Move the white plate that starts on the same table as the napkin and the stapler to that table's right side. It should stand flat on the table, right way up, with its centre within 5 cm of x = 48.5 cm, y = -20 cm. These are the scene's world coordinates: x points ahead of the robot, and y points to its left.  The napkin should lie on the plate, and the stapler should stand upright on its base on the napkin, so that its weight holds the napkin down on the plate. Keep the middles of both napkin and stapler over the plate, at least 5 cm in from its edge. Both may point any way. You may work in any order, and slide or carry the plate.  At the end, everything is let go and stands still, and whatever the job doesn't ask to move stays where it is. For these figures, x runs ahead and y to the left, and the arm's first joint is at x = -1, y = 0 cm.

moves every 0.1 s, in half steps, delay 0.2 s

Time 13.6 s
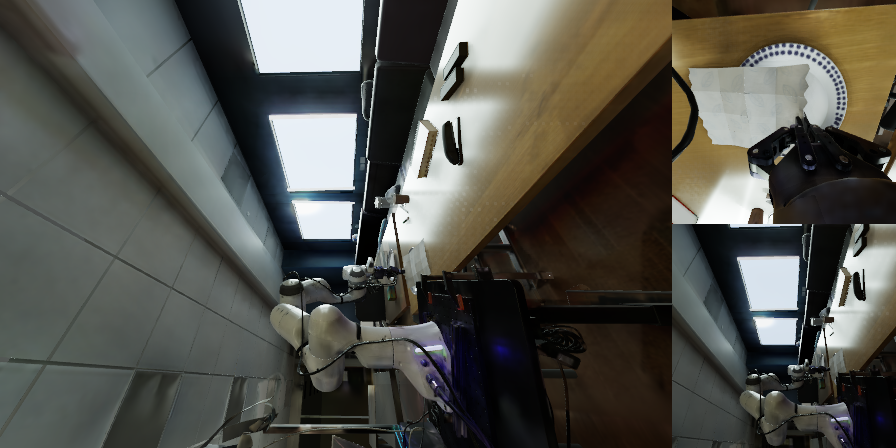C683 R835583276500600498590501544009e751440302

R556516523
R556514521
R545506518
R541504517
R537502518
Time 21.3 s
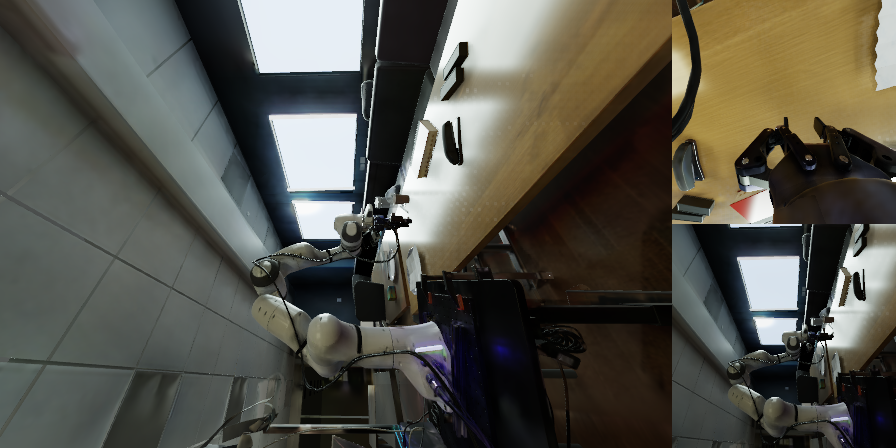C683 R761573210499600501598501521050e720422275

R445496426497504497505
R460496433
R457496429496504499500
R455498426
R447500420496504499500
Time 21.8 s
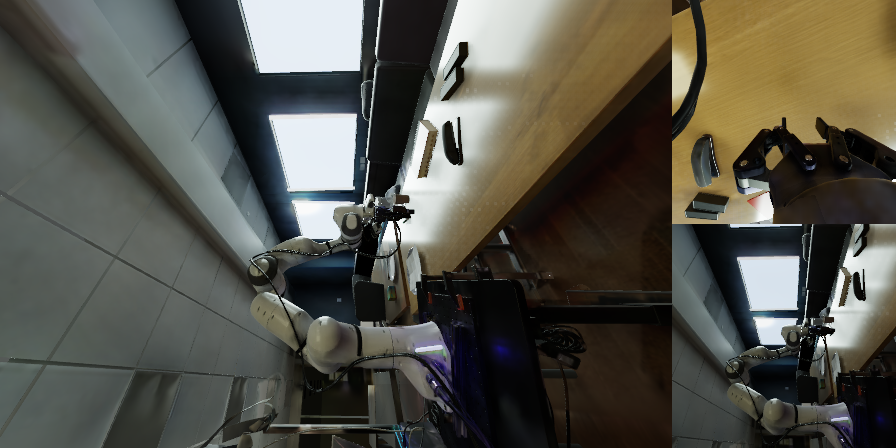C683 R750572201499600501598500518057e715422271

R458502433
R452506430498504499506
R451508427500504500506
R443510417
R455510426500504500500
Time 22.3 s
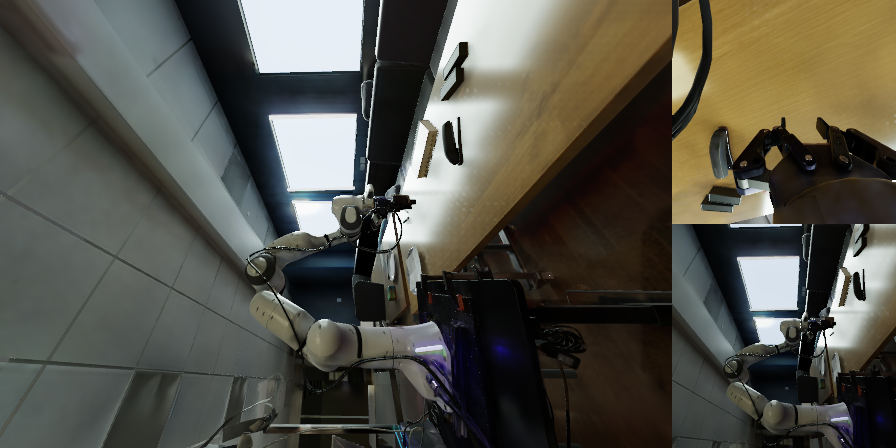C683 R739571192500600500599500515063e711422268

R452512423
R450512423500504500500
R443512417499504502500
R455512426
R452512423499504502507
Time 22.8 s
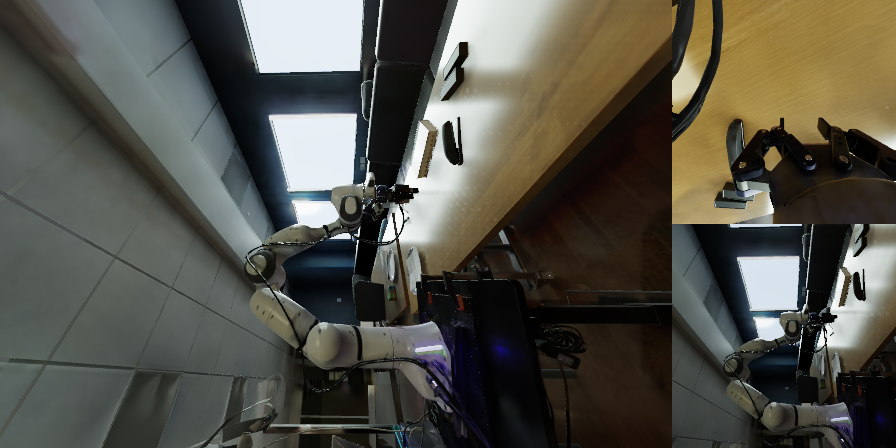C683 R728570183500600500599500513063e707424263

R448514422500504500507
R440512414498504499505
R450514425
R446514424500504500505
R446514422499506502505
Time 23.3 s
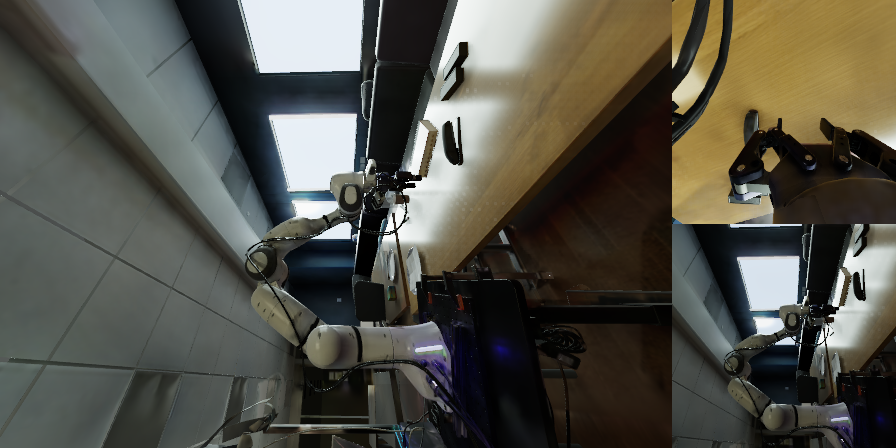C683 R717570173500600500600500510070e703427259

R440512414499506502500
R455514428
R452516425
R448520424
R444520421500502500500
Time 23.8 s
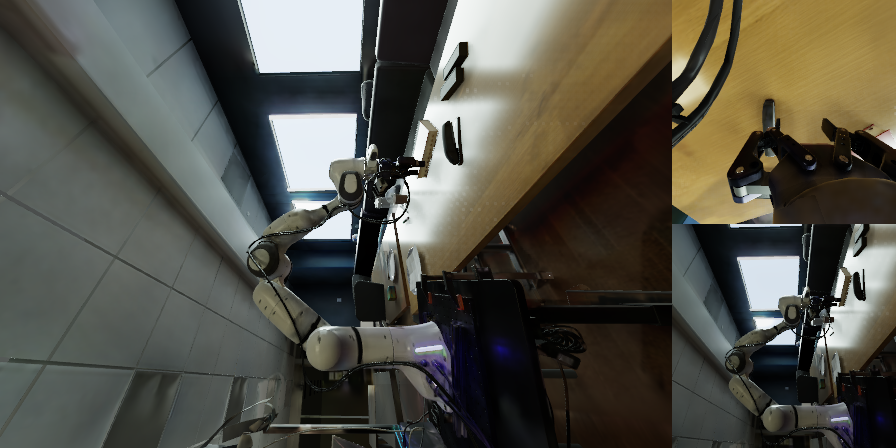C683 R707570164500600500600500506075e699430255

R451520427
R456522432
R466524439
R473524445
R478522451
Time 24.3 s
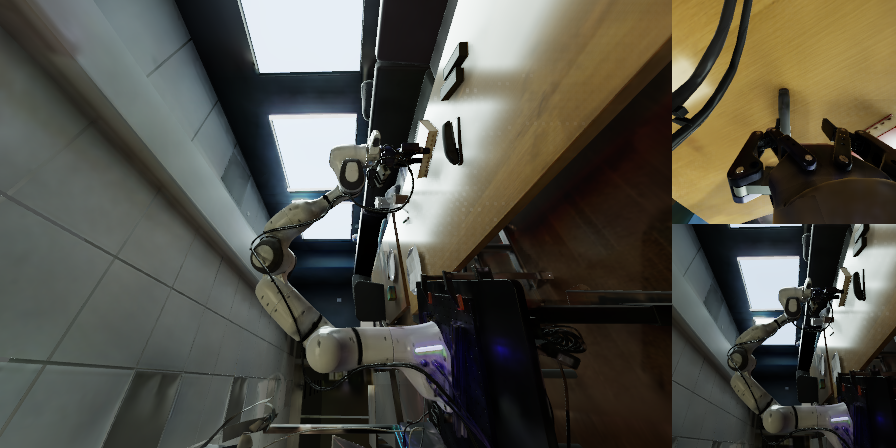C683 R698571157500600500600500505075e696434251

R483522456
R484520459
R485518461
R484518460
R483516462
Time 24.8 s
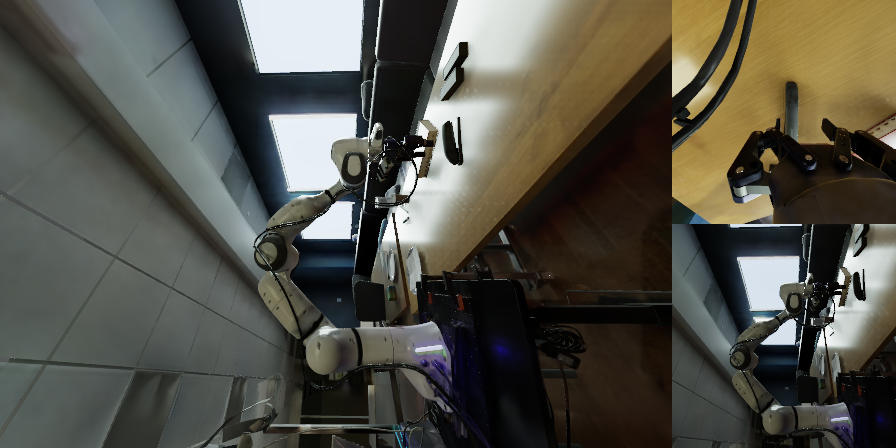C683 R694573153500600501600500505075e694438248

R486516465
R491514471
R496514474
R500512475
R500512477
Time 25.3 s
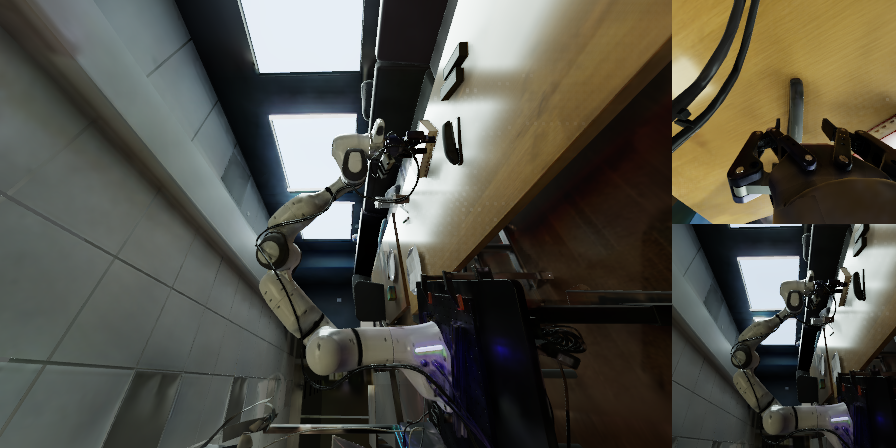C683 R692574151500600500600500505075e693440247

R500512477
R499512479
R498508483
R499504489
R500500494
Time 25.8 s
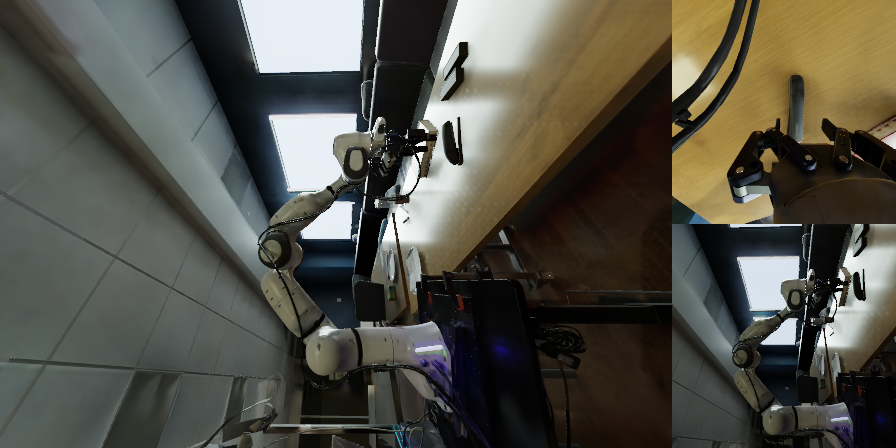C683 R692575148500600500600500505075e693442246

hold
R501496502
R503498505
R501498504
R501498504
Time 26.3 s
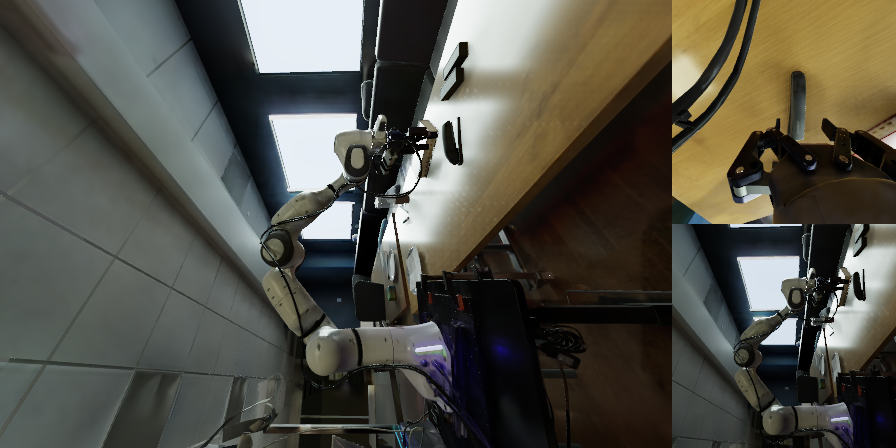C683 R692575147500600500600500505075e693443245

R498498506
R498498506
R498498506
R499498504
R500528506500498500500
R500558506500496500500
R499562504
R497574495
R497580489
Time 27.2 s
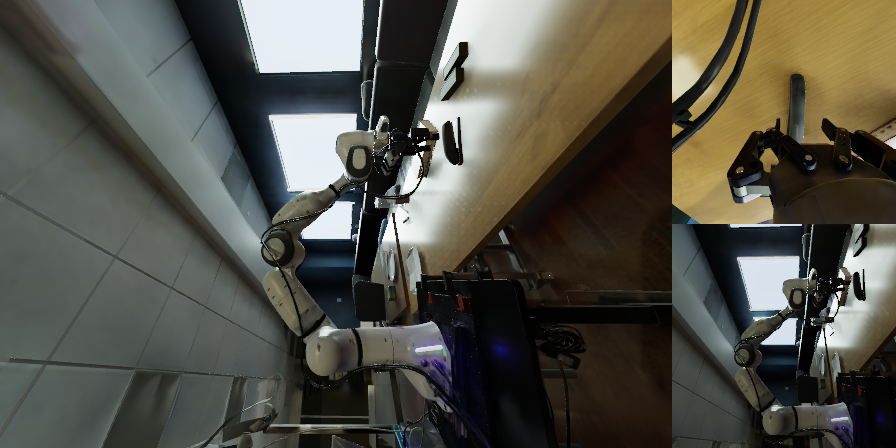C683 R692579149501600502600499507075e693445244

R498582483494498500500
R500586477494498500500
R500564475494498500460
R500542475494500500460
R501520473494500500460
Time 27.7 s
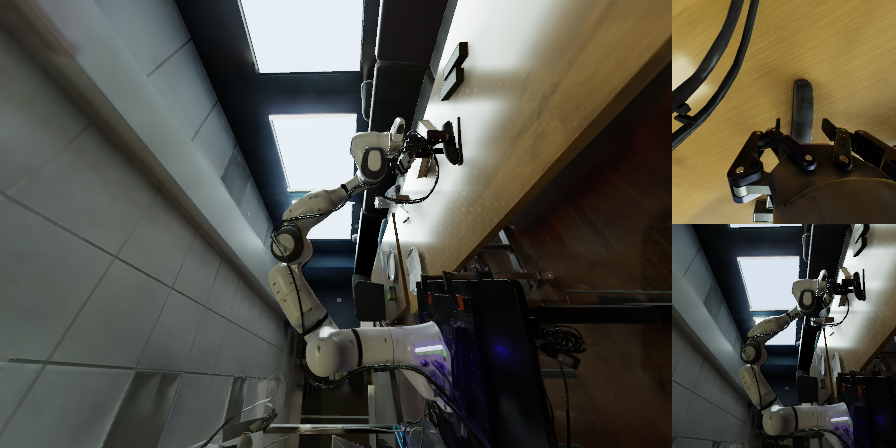C683 R692593151500600502600500508071e693452241

R502508476494500500460
R502504478494500500460
R501506482496500501460
R500508484496500501468
R500508485496500501468
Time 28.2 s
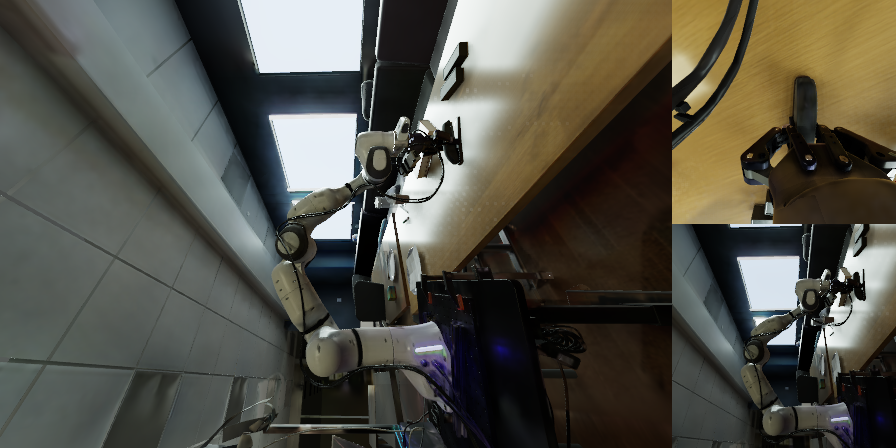C683 R692594150500600502600500508031e693455240

R499508489498500501468
R498508493
R497508497
R498508499
R498508501
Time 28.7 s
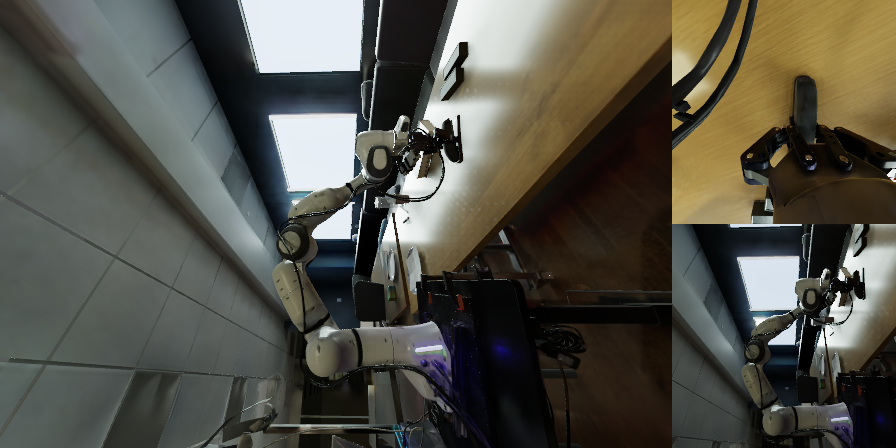C683 R692594148500600500600500508031e693455240

R497478503
R497448503
R497418503
R497388505
R498394508
R501410519
R501434527
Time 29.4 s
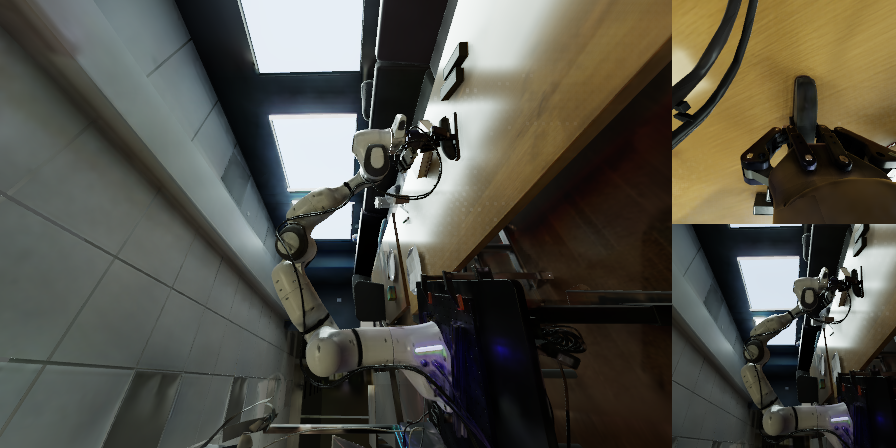C683 R692589145500600498600500508031e693454241

R500452533506500502490
R498460532506500502490
R498458531
R500458525
R500460516
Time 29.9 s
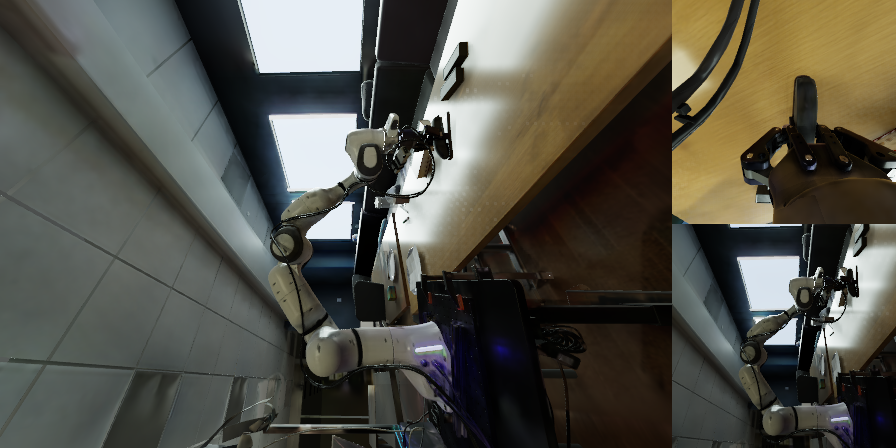C683 R692585146500600499600500508031e693449242

R500468508
R499480502
R499494498
R497504495
R497510495
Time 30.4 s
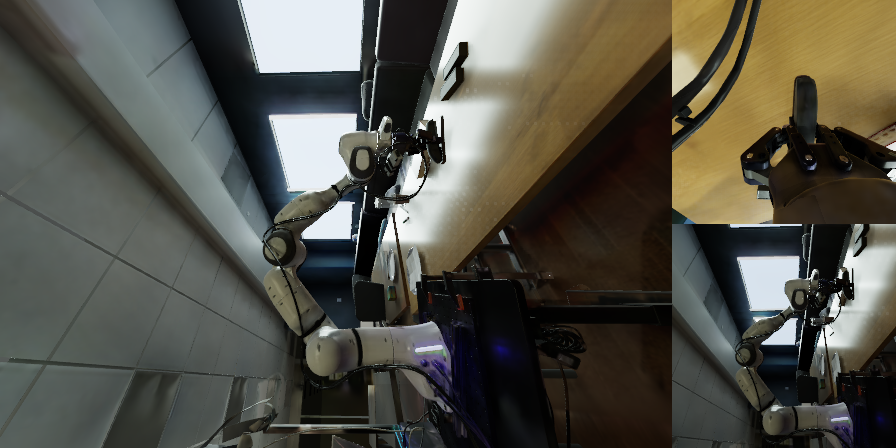C683 R692579149501600500600499508031e693445244

R498508493
R498508491
R501506490
R501506490
R501506490
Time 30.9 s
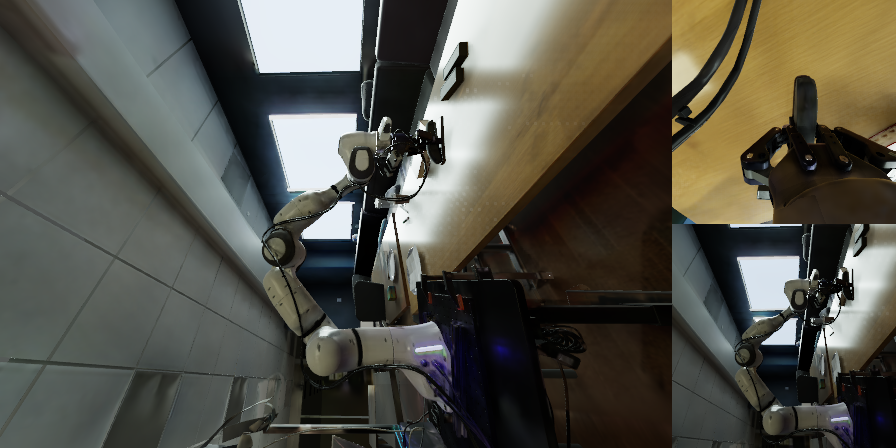C683 R692579149500600501600500508031e693444244

R501506490
R501504490
R500502492
R500502494
hold
hold
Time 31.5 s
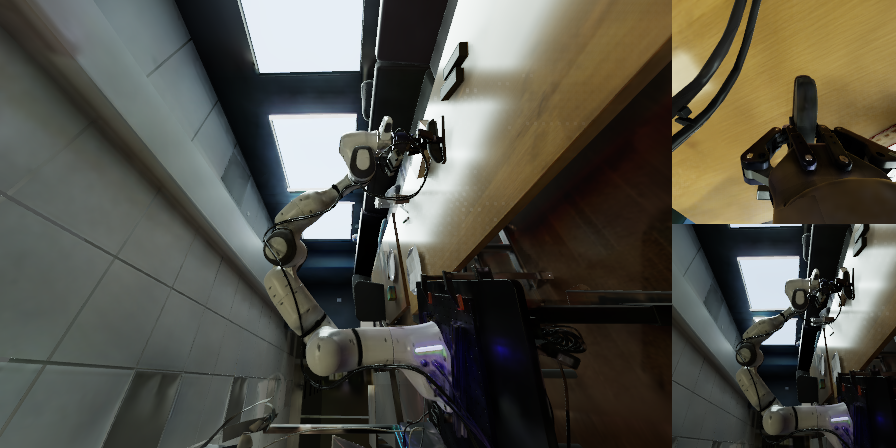C683 R692580148500600500600500508031e693445244

hold
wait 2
R520486520500502500490
R539476539500506500490
R551468549500508500490
R566464569500508500490
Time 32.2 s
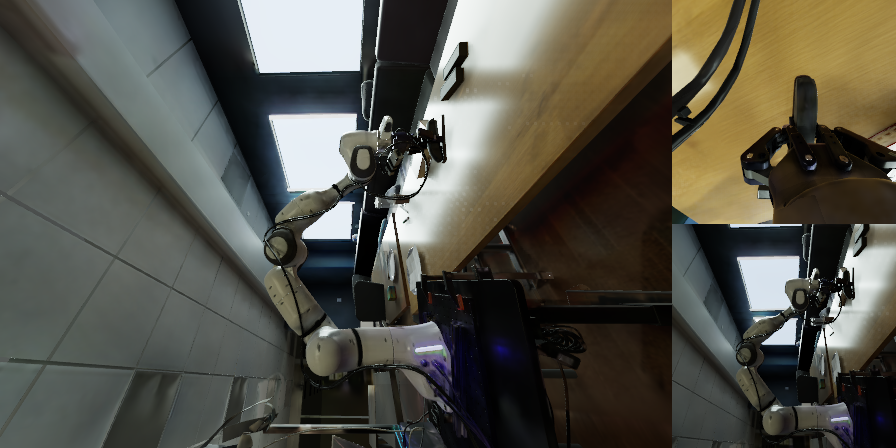C683 R692580148500600500600500507031e694445244

R572460581502508501490
R570460589502508501490
R560466586502516501490
R547470579502524501490
R547478581500526500490
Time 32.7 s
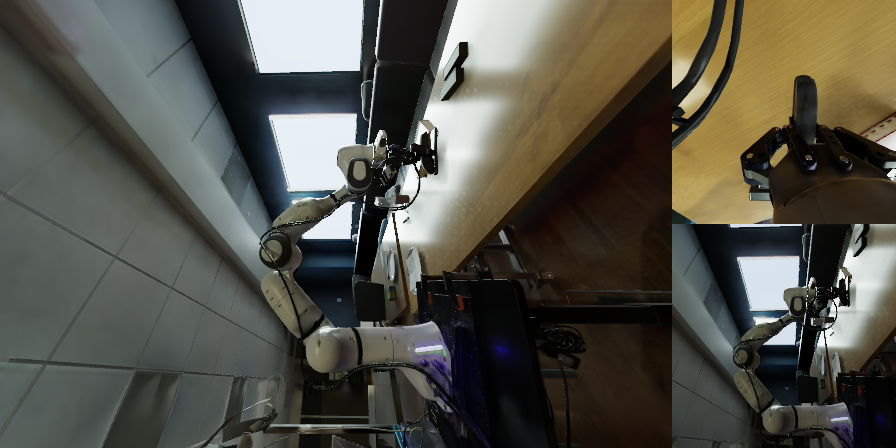C683 R706577157500600499600500501031e699439249

R554482585500524500490
R550484577501518498490
R557484581501518498490
R559482582501520498490
R564482585501520498490
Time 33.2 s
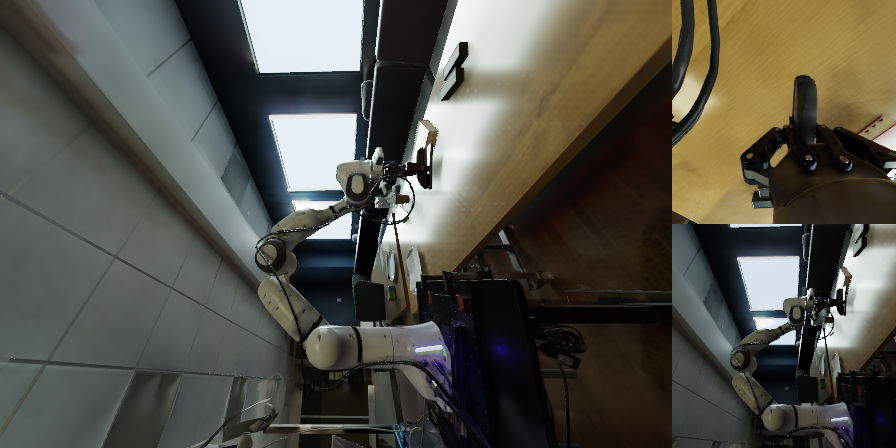C683 R716577167499600499599501488031e705434254

R551480573501516496490
R552482576501518496490
R552482578501520496490
R557482583501522498490
R545482572501516498490
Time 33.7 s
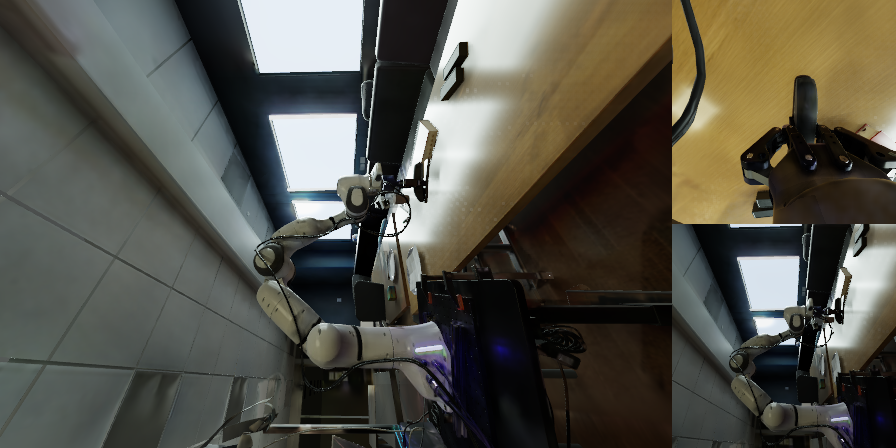C683 R728577177499600500598501478031e711430259

R551482573501516498490
R552482576501518498490
R557482581501520498490
R546482570501518496490
R548482570501518496490
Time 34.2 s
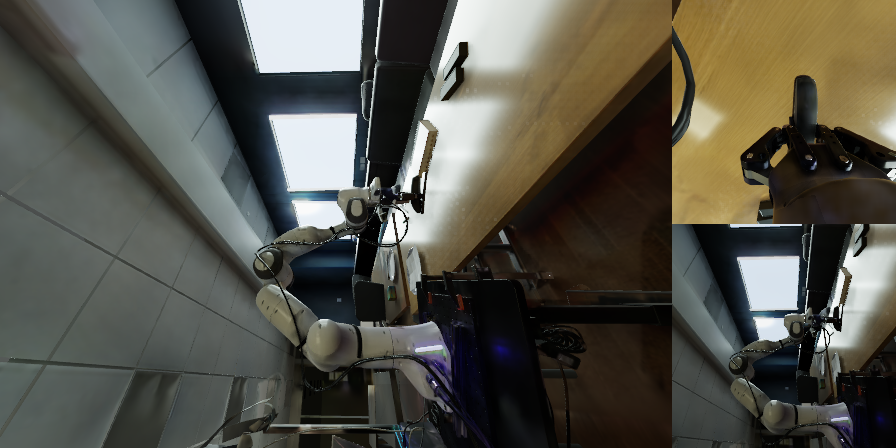C683 R739577188498600500595502469031e716428264

R549484573501520496490
R554484578501520498490
R544484568501516498490
R548484570501518498490
R549484573501520498490
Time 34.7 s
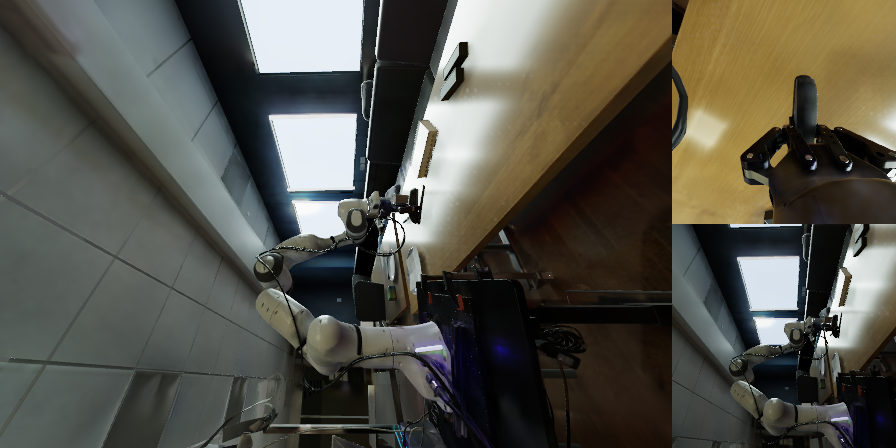C683 R750577198499600500592501460031e721426270

R554484578501522498490
R542484567501516498490
R544484569501516498490
R546484570501518498490
R550484575501522496490
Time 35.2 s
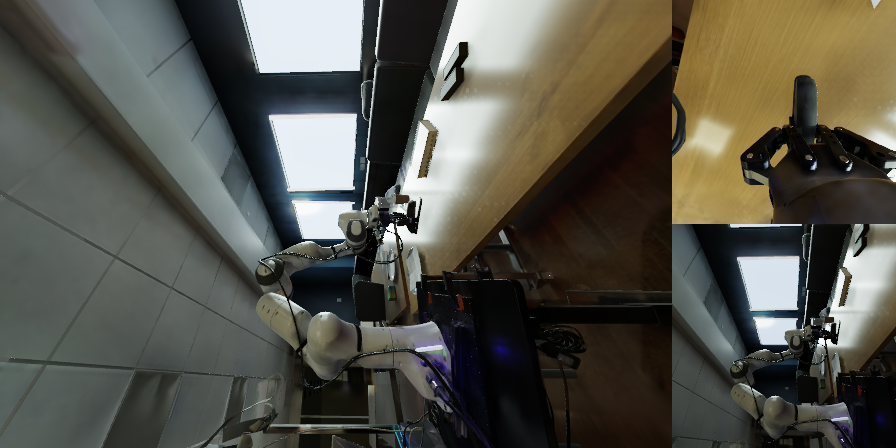C683 R762578209498600499588501452031e726426276

R541484565501518496490
R542484567501518498490
R544484568501520498490
R551484573501522498490
R541484563502516499490
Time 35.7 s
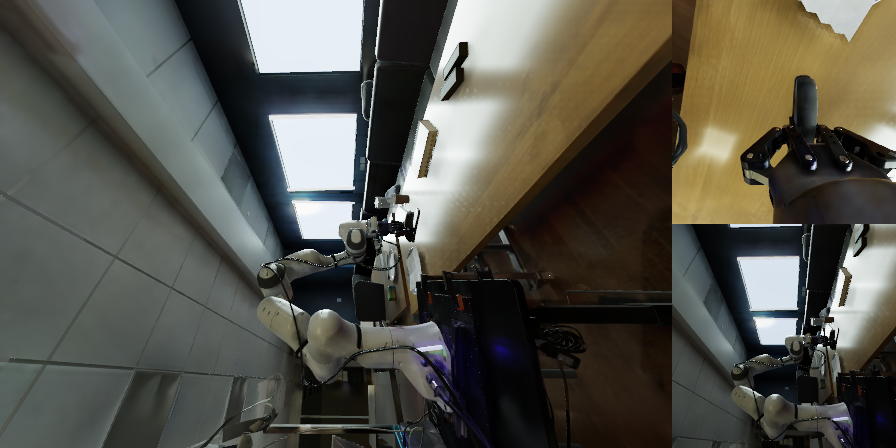C683 R772578219499600499582501443031e731425282

R543486565502516499490
R544488568502518499490
R551488572502522499490
R540488560502518499490
R546490562502518499490
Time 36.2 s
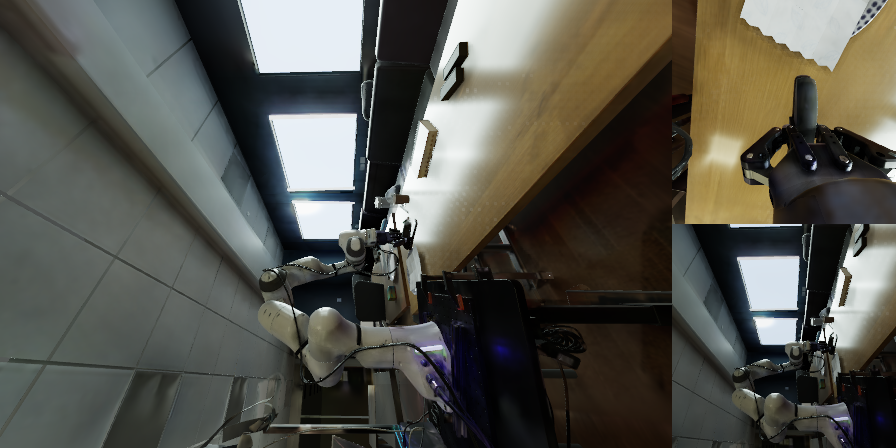C683 R783577230499600498576500435031e735425288

R550492561504520499490
R557492565504522499490
R546494553504518501490
R549498556504516501490
R551500559504518501490
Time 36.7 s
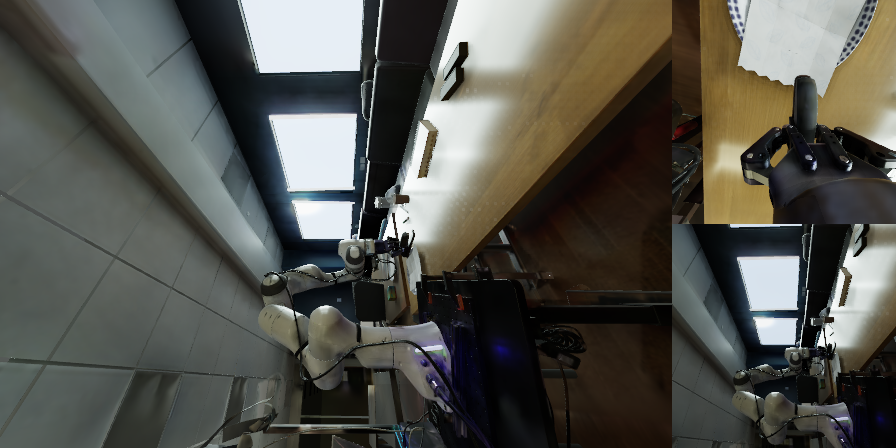C683 R794576240500600498569498428031e738425295

R559502565506520502490
R546502553506518502490
R549502556506518502490
R551502557503520503490
R560502563503520503490
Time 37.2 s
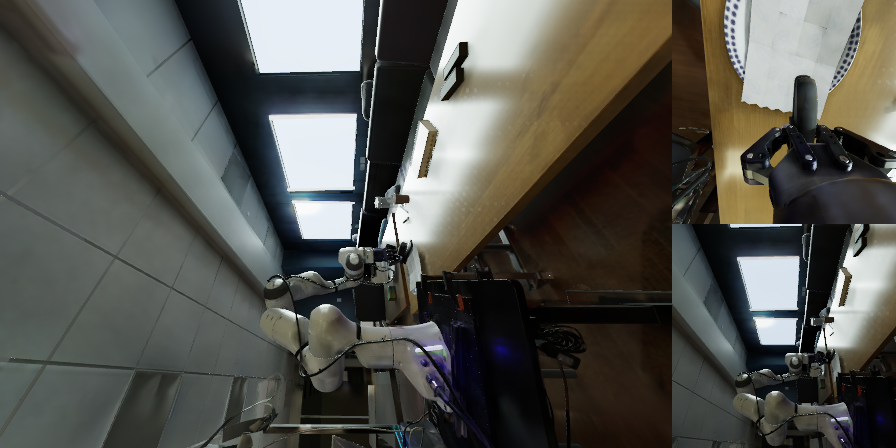C683 R805577251501600498563498422031e742427301

R550500555503516503490
R551502557504522501490
R553502557506528502490
R538502543505524503490
R545508549505518503490
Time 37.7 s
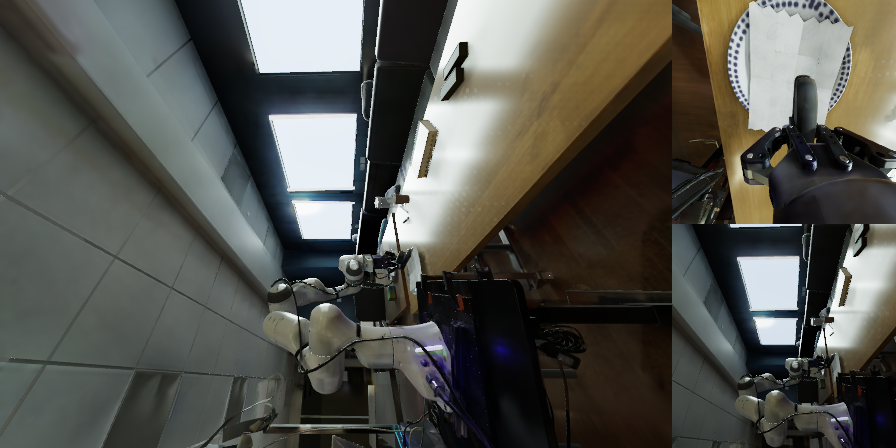C683 R815577261501600498553498415031e745430307

R552512555503514503490
R542512546503512503490
R540534546503508503490
R535556540505506503490
R530562535505504503490
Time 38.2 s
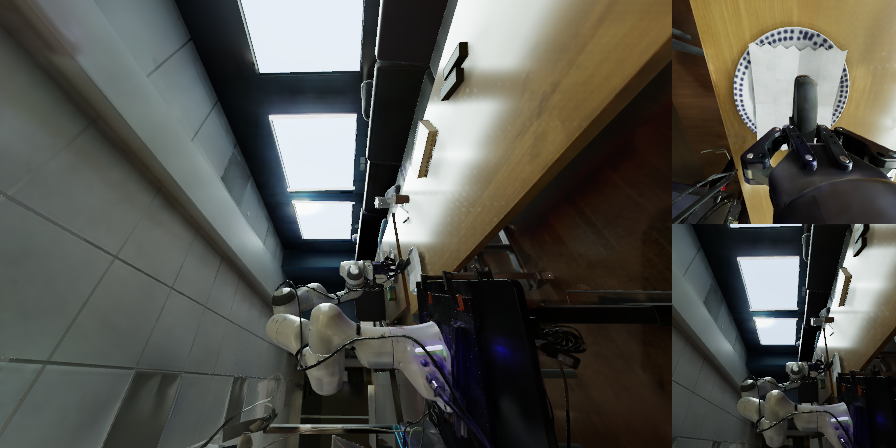C683 R824579269500600497546498411031e749435311

R524564527506504502490
R517560521506504502490
R512554516504504499490
R510550511
R508534508504502499540
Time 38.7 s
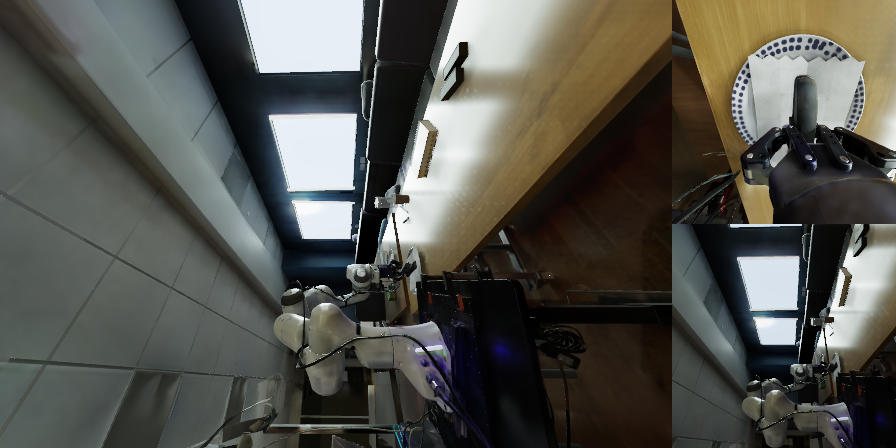C683 R828590273499600498546499411031e754442313

R506520508504502499540
R504510507507504498540
R498512508506504500535
R492514508506504500525
R489516511506504502515
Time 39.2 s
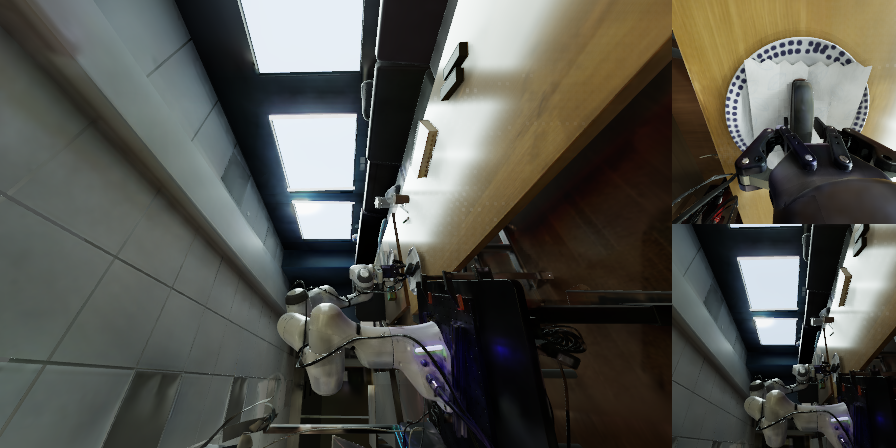C683 R830592272500600497546497411060e756446313

R489516511506502502505
R492512508
R495506505
hold
hold
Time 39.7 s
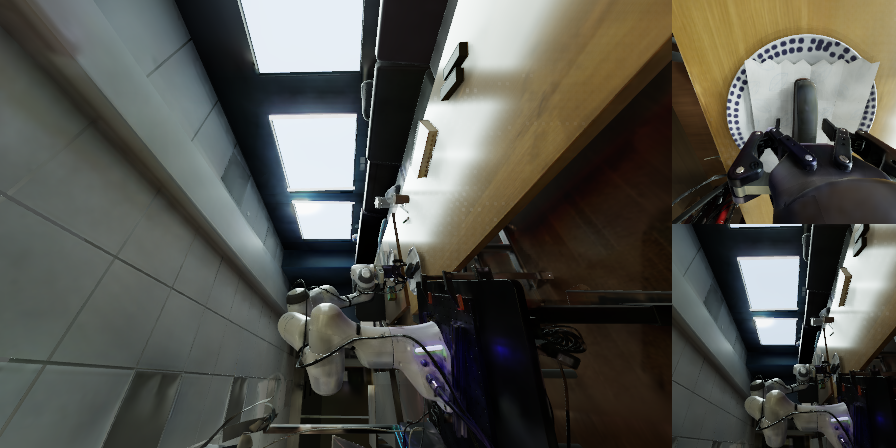C683 R829594274499600499544500410075e756446312

hold
hold
hold
R526486513
R549476525
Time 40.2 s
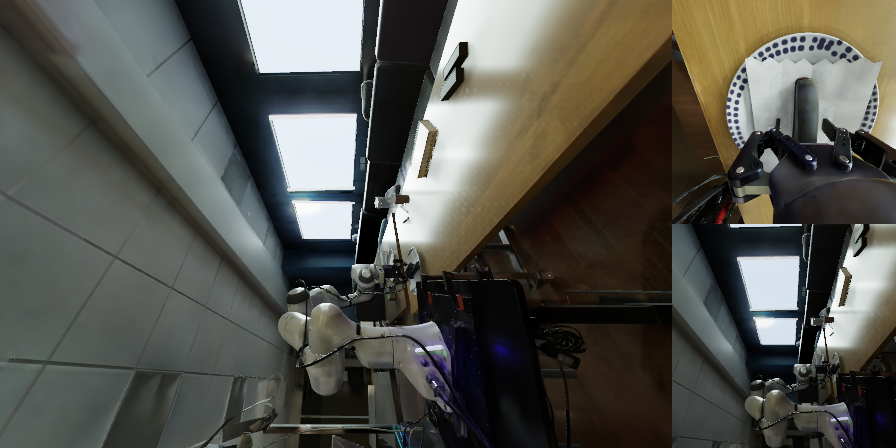C683 R829594274499600500544500410075e756447312

R553476526
R564476531
R569480535
R576484534493504502500
R582492534493502504500
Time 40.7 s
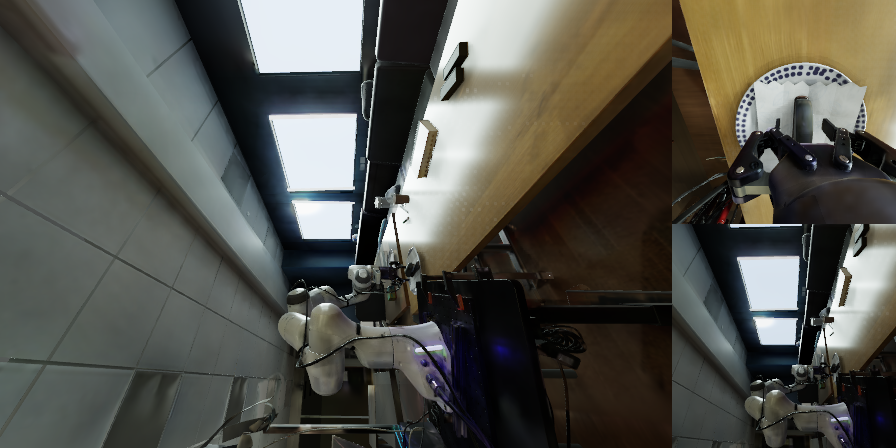C683 R838589279501600503546503411075e756448313

R585502531491502504500
R586508527491502504500
R585518522489504503474
R578524519489504503474
R569528514489504503478
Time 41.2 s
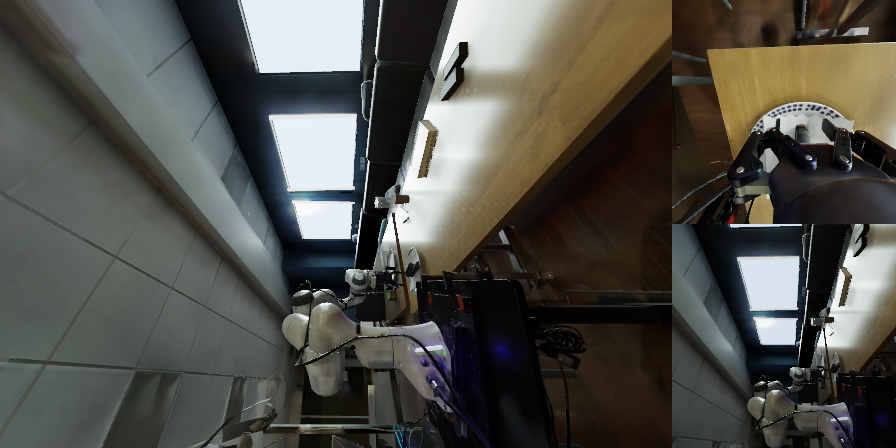C683 R852586287501600505546504411073e759453315

R554526508489502503488
R541532502489502503493
R530534497489502503495
R522534495489504503495
R517528492489504503500
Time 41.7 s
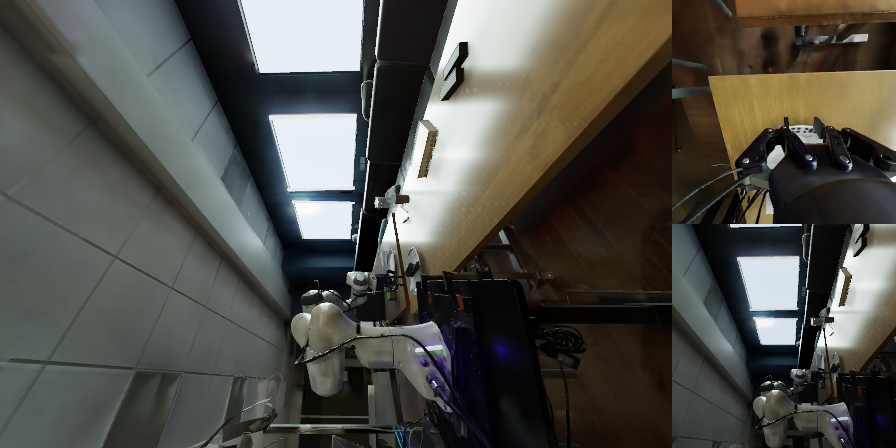C683 R862588292501600505546504411046e761463316

R511526490489504503500
R507524489489502503500
R505526489489502503500
R503526490491504504500
R501526490491504502500
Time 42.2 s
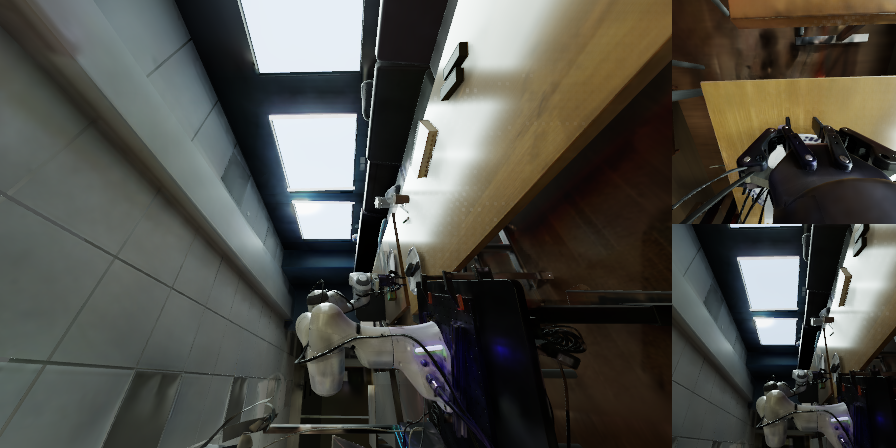C683 R864593292500600504546503411044e762469315

R501520490491504502500
R503514490491504502500
R504510491491504502500
R504508493491504502500
R502508492491502502500
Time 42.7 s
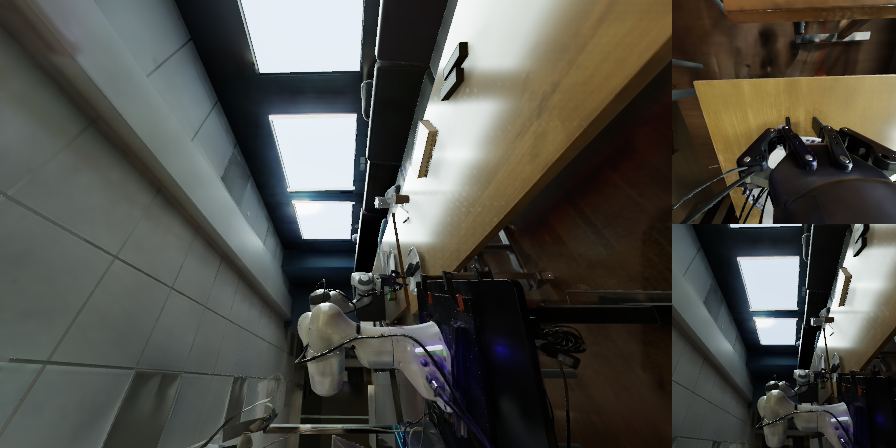C683 R864595292500600504546503411044e763471315

R500508492491502502500
R500506494491502502500
R501504498494502500500
hold
hold
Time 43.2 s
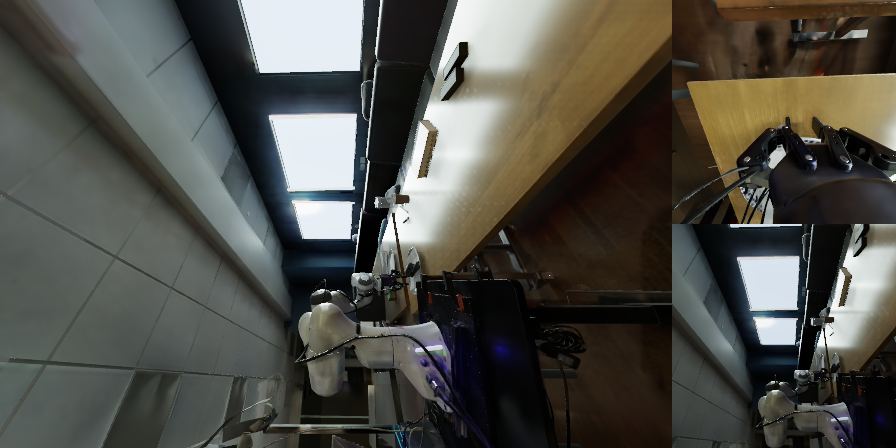C683 R864596291499600501545501411044e763472315

hold
hold
hold
hold
hold
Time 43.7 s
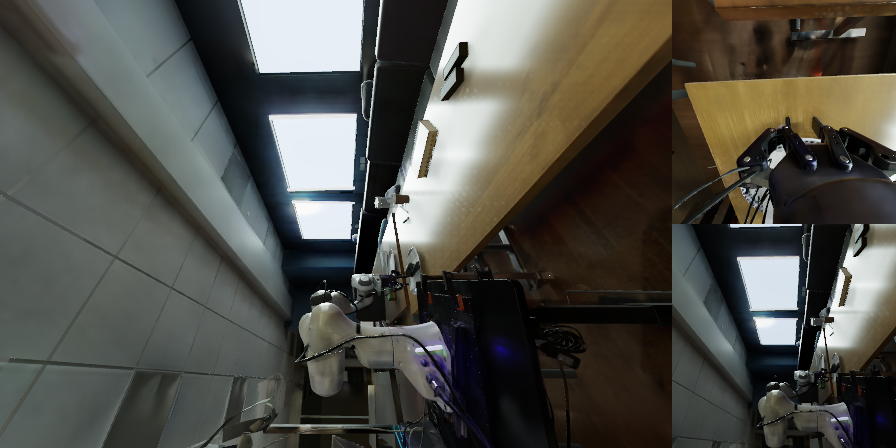C683 R864596291499600499545500411044e763472316

hold
R484502492
R469502484
R452500477
R438494475
R426484474
R414484473506496502500
R408484474505496503500
R401486474507496504500
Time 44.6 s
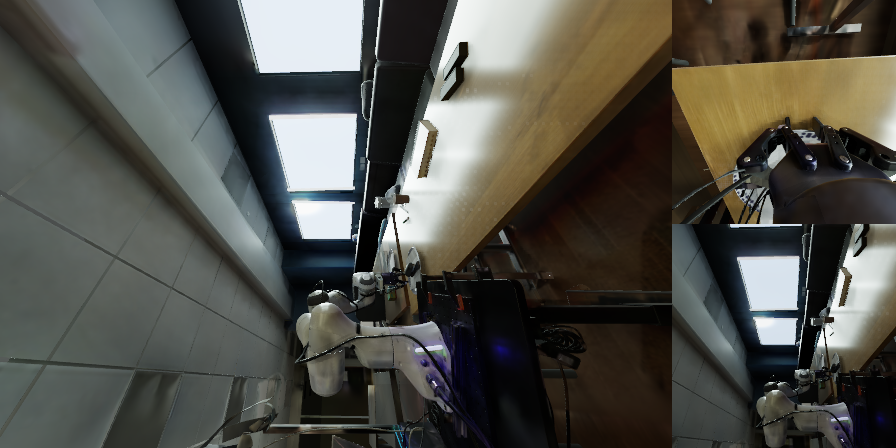C683 R858597285501600497543497410044e762467316

R401484476508498502500
R401484476508498502500
R403484476508498500500
R403484476508498500500
R404484479508498500500
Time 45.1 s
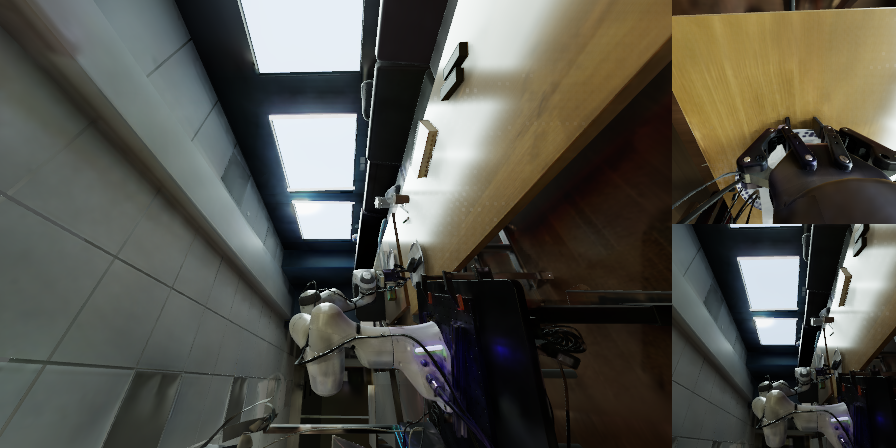C683 R845597279499600496544497410044e760458315

R404484481508498500500
R406484481510498501500
R405484483510498501500
R408484482509498498500
R408484482509498498500
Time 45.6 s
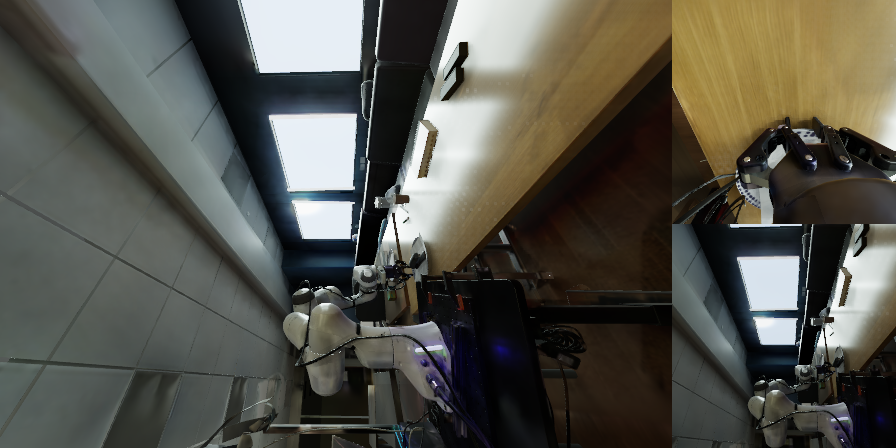C683 R832597272499600496544497410044e758451312

R410484482509496498500
R410484482508496500500
R410484482508498500500
R410484480507498498500
R412484481507498498500
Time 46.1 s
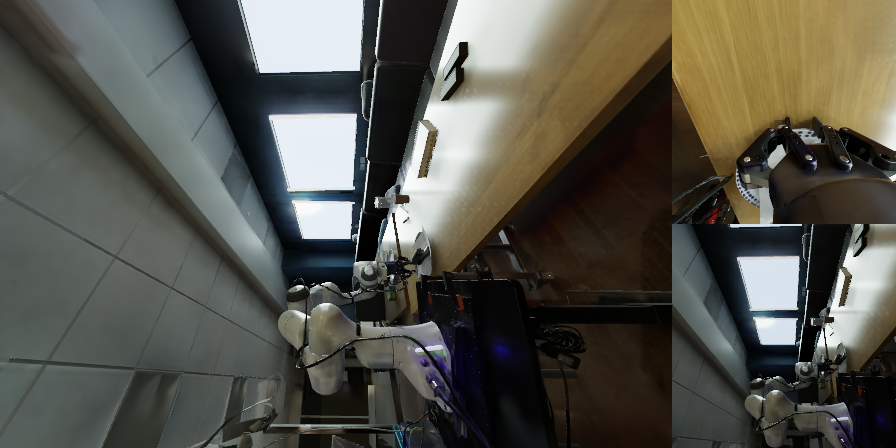C683 R819597266498600497544498410044e755446308

R412484481507498498500
R412484481507498498500
R412484481507498498500
R412484481507498498500
R412484481507498498500
